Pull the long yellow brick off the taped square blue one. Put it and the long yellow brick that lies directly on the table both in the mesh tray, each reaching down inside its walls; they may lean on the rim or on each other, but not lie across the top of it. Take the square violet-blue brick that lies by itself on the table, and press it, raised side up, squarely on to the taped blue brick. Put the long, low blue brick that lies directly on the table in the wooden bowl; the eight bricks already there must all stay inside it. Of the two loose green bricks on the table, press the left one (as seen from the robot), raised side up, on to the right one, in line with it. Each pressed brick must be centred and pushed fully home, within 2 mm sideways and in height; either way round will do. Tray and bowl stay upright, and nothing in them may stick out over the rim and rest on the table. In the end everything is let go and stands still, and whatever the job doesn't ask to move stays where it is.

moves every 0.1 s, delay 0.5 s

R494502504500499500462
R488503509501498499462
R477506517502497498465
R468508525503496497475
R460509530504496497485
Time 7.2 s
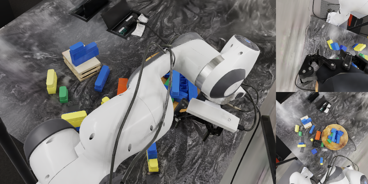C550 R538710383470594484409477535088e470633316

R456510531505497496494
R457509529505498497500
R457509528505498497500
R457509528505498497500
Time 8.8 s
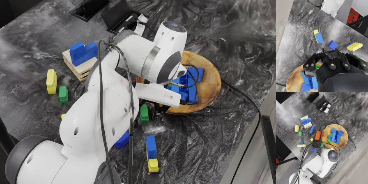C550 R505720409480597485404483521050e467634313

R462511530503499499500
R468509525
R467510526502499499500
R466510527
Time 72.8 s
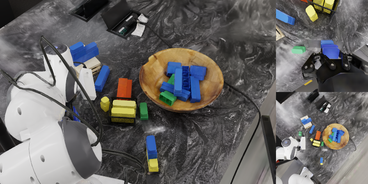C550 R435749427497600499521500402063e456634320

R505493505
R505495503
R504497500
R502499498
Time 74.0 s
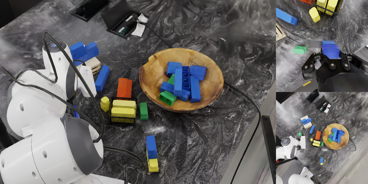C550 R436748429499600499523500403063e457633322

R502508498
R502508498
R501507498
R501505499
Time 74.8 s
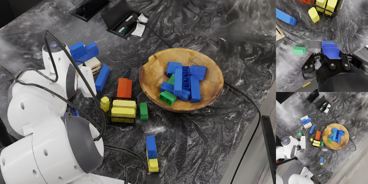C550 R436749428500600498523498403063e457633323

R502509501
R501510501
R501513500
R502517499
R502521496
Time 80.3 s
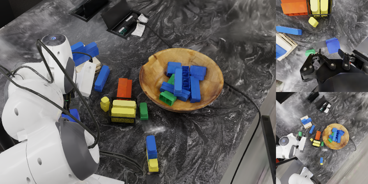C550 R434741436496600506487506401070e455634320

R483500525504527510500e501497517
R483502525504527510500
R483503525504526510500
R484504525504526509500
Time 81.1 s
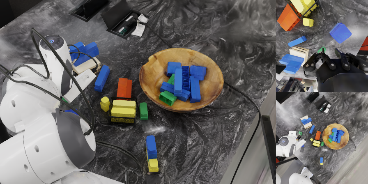C550 R428741447492598520437511423049e453634325

R488509523504527509500
R491506517502519507500
R493506516502517506500
R494506515502516505500
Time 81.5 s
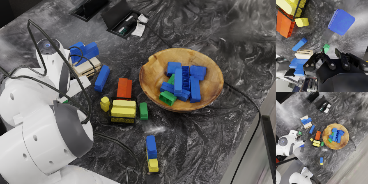C550 R425743453492596527419510443049e451634330

R495507514503515505500
R496505511502511504500
R497505509501508503500
R499506508501506502500
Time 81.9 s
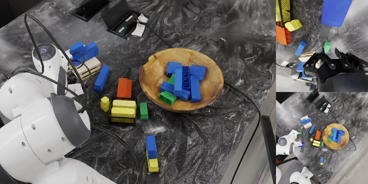C550 R422746458493594533407505465049e450634335

R499507507501506502500
R498508507501506502500
R499507506500505502500
R499505505500503502500
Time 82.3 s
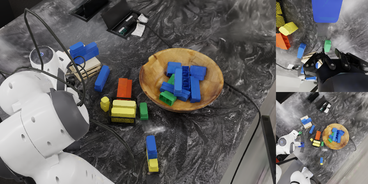C550 R420749460494593536403502478049e449634338

R500502504
R500500504
R500499504
R500499503
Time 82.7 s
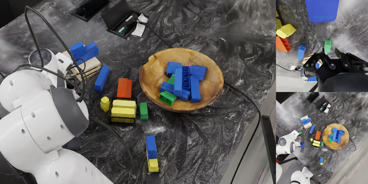C550 R420751461495593537401501484049e448634340

R500499503
R500499502
R499499502
hold
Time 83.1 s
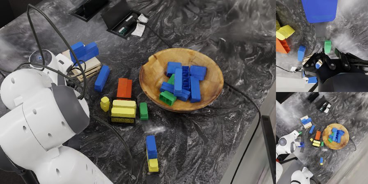C550 R420752462495593537401500486049e449634342

hold
hold
hold
hold
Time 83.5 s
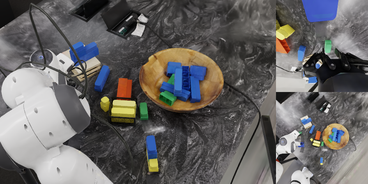C550 R420752462495592538401500486049e449634342

R501508502
R500517504501501499500
R500521504
R500523502
R501518498
R502515496
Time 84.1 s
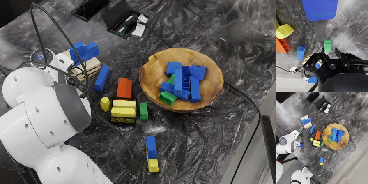C550 R420752463494592538401500486049e449634343

R502510495
R502508495
R503506495
R503505495
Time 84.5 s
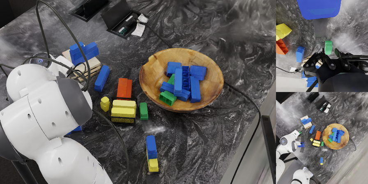C550 R419757464496592539401501486049e449634348

R503505495500500500460
R503505495500500500460
R503504496500500500460
R502503497500500500464
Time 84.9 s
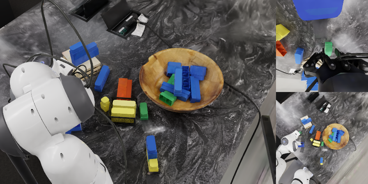C550 R419759464495592539401500486049e450635350

R501501498500500500473
R501501498499500500474
R500501498499500500474
R500501498
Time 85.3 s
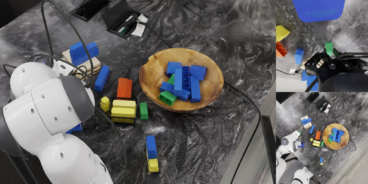C550 R420759464495592539401500487032e450635350

R500501498
R500501498
hold
R500495499
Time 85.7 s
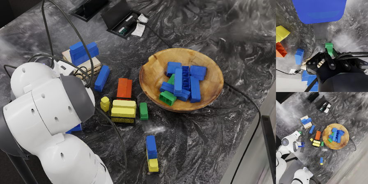C550 R420760463495592539401500487026e450635350

R500488499
R504476499
R506466499
R518463497
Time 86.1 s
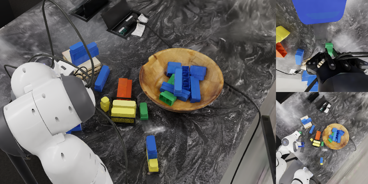C550 R420760463495592539401500487026e451634350

R528461494
R531464493503500498490
R537468490504500497490
R540471487504500497490
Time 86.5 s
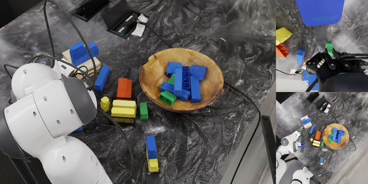C550 R421757462495593537401499487026e452634347

R544472485503500498490
R532476488503499498490
R532477488503499499490
R533478487503499499490
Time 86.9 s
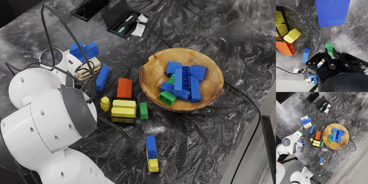C550 R428751460494593536401498488026e452633339

R540477485
R530479488503499499490
R531479488503499499490
R532480487503499500490
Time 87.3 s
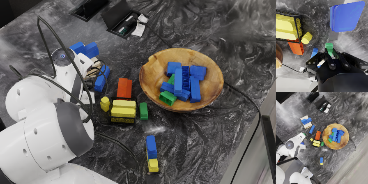C550 R440747457495593536401499489026e452633330

R538480485503499500490
R529481489503499500490
R530481488503499500490
R531482487503498500490
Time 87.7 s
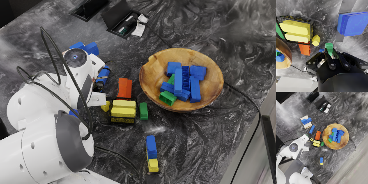C550 R451744453496593536400500490026e452634325

R538481485504498500490
R529483489504498500490
R530483489504499500490
R533484489504499500490
